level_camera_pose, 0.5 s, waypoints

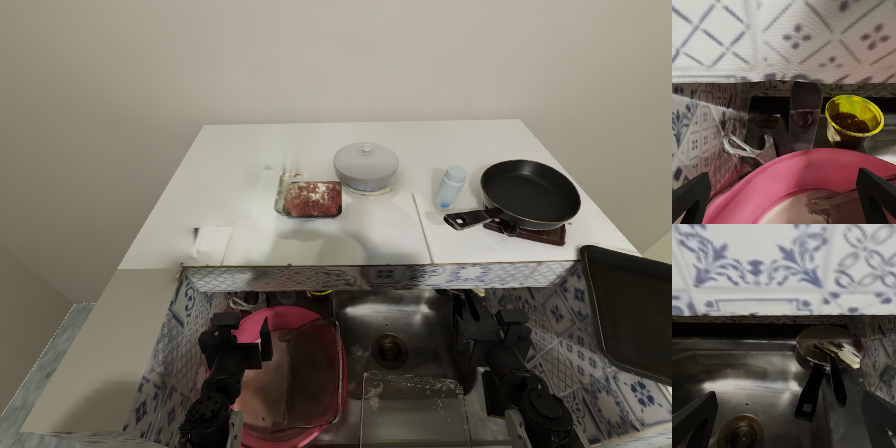R 303 601 293, -1 34 94, 100 0 1, 89. L -198 617 293, -2 35 93, 100 0 2, 89. Base. Camera 1032, 0 72 69, 100 0 0
R576650323499534594600500501089 L451654323498535593600500502089 B500500500

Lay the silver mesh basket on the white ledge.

R576650323499534594600500501086 B504500500
